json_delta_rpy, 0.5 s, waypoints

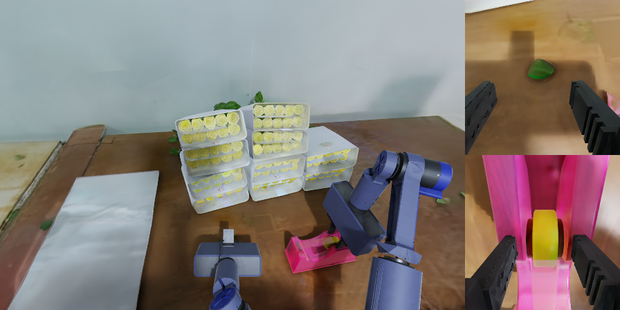R 618 -288 104, 1 0 -100, -98 -19 -1, 35. L 624 3 58, 70 -1 -72, -1 -100 1, 46. Base. Camera 325 -1 674, 74 -1 -67, 0 -100 1

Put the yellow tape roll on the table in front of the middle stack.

{"right": {"position": {"x": -0.1, "y": 0.1, "z": 0.2}, "rotation": {"roll": 0.0, "pitch": 0.9, "yaw": 0.1}, "grip": 0.00}, "left": {"position": {"x": 10.9, "y": -2.6, "z": -10.8}}}
